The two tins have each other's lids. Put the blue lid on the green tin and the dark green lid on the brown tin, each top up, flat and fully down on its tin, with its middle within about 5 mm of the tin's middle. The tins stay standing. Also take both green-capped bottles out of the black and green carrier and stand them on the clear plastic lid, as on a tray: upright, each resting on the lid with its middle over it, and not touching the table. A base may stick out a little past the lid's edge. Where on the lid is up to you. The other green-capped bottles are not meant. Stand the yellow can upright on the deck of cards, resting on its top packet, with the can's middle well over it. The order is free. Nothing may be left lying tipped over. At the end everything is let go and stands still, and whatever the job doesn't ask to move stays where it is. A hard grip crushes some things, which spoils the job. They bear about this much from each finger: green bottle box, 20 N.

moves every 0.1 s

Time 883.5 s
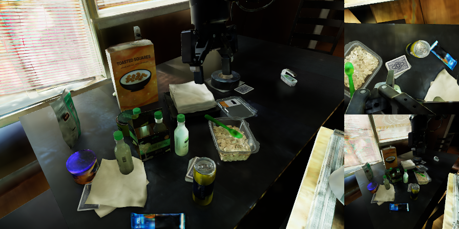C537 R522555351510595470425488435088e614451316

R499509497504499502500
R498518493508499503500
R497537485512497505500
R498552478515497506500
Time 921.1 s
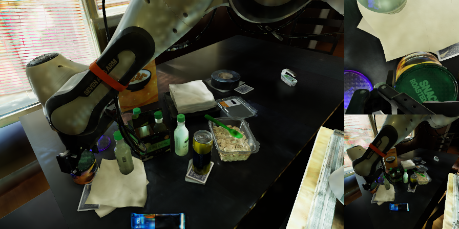C537 R429626357499600501471500404088e536508344

R507457517499508499500
R508457525499515498500
R509463533498524498500
R506470538498530498500
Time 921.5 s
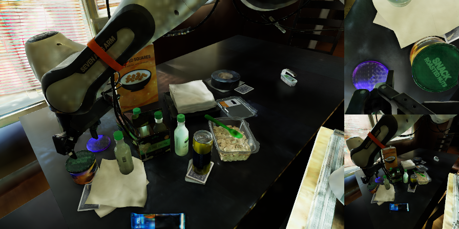C537 R428617365498600501455500410088e538504346

R504481540498534497500
R502489540498536497500
R499502538498535498500
R496515536498534498500
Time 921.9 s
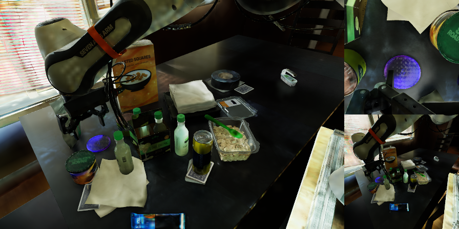C537 R428614379499600502427500432088e538507348

R496532529498524498500
R495544523497515498500
R496544513497507499500
R496538507497504499500
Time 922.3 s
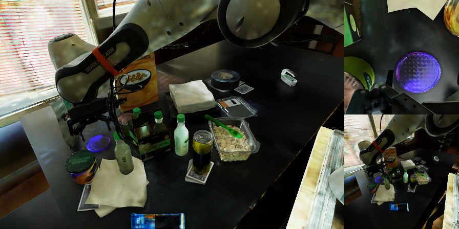C537 R428626387500600502417501444088e536518350

R496521502498502500500
R495506500
R496496499
R497493499
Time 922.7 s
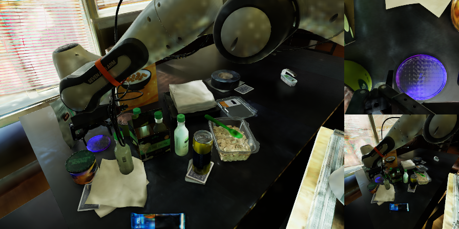C537 R428631387500600502417501445088e535524351

R498493498
R500495497
R501497497
R502498497
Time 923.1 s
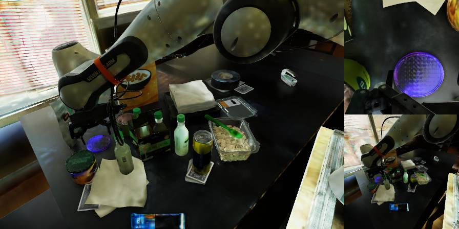C537 R427630387499600501416500445088e535524351

R503498498
R502498498
R501499499
hold
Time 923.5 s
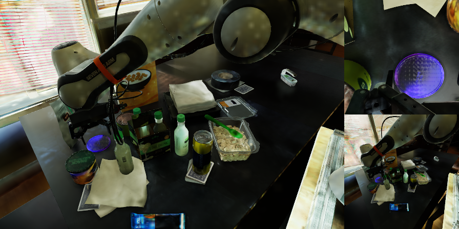C537 R427630387500600500416500445088e535524351

hold
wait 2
R502510499
R503519498
R503521497
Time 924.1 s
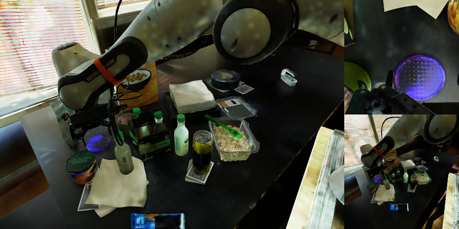C537 R428632386501600500416500445088e535525351

R502524498
R499523499
R496521501
R495516502
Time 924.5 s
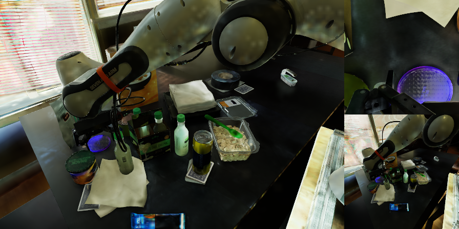C537 R430637385502600499416501445088e535528351

R493514503
R492513504
R491512505
R491512506
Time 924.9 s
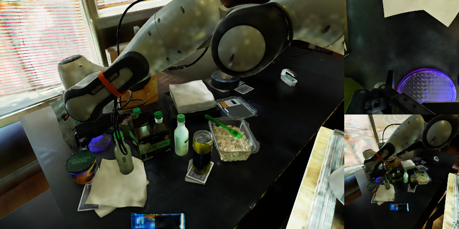C537 R430640386502600499416501446088e535531351

R491511506
R492509506
R493507506
R494505505
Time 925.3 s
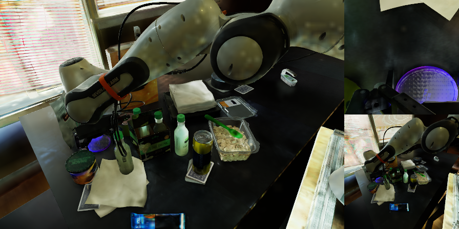C537 R428642387501600499416500446088e535534351

R496504504
R496503503
R497503502
R498503501
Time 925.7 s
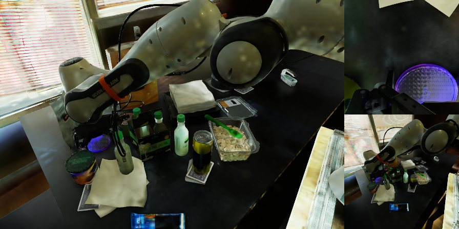C537 R428642387500600500416500446088e535536351

R498503501
R499503501
R499502502
R500501502
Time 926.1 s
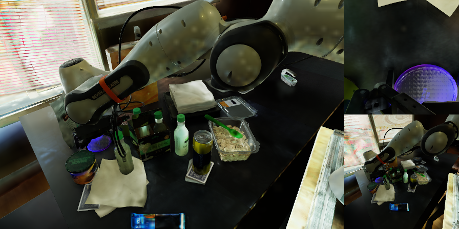C537 R427643387500600500416500445088e535537351

hold
hold
hold
R500500501500500500460
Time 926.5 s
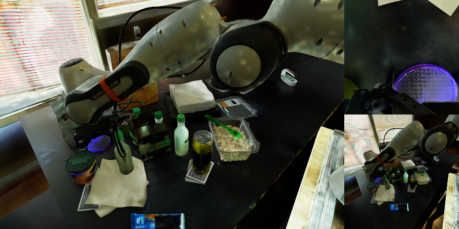C537 R427643387500600500416500445087e535537351

R500500501500500500460
R500500501500500500460
R502502501500501499460
R502498500500501499460
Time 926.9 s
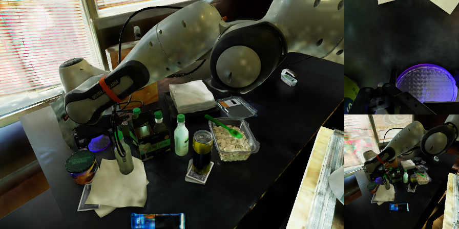C537 R427642388500600500416500445081e535537351

R501494500500500499460
R501488500
R501481500
R501468499
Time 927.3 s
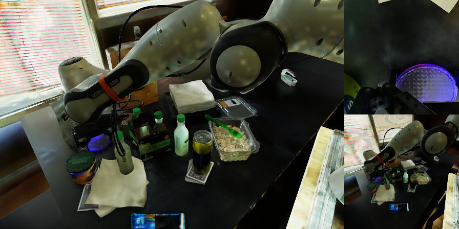C537 R426641388499600500416499445081e535536351

R503457499
R514449505
R527446511
R549452524
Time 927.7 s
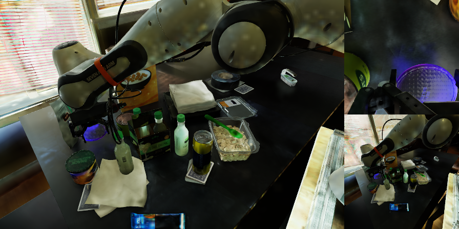C537 R426629391499600501416499445081e536527352

R566459535
R574472538
R577481534
R566488521
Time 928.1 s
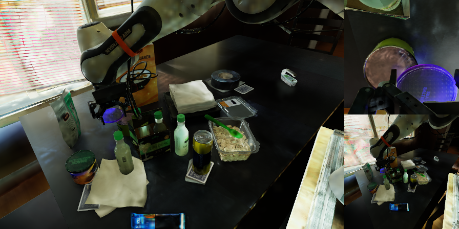C537 R443622407500600501416501446081e542510359

R553491509
R534492496
R521492489
R512492487
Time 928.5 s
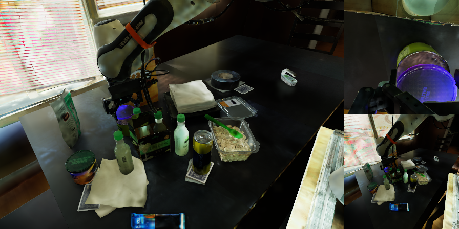C537 R452622410502600500416501446081e546503361

R508492488
R506492490
R505492490
R507494490
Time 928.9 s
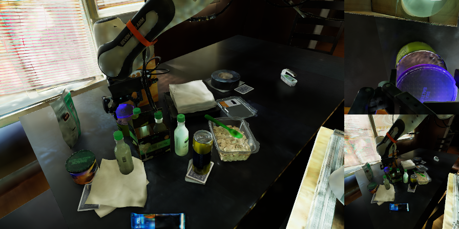C537 R451620409500600501416500445081e547500361

R509498490
R509503492
R507506495
R503506498
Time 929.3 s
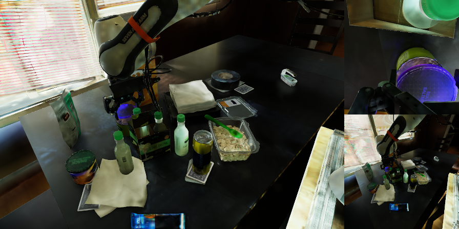C537 R454619407500600500416500445081e548497360

R500504500
R498502501
R497501502
R497501502
R497501502
R498501502
R498501502
R498501502
R497501501
R497501501
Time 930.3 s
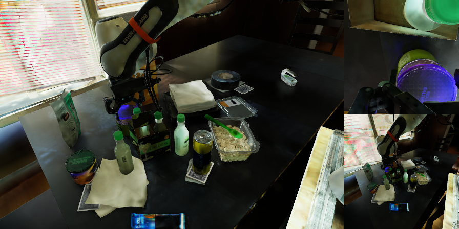C537 R454620407500600500416500445081e548497360

R497501501
R498502501
R499502500
R500502500
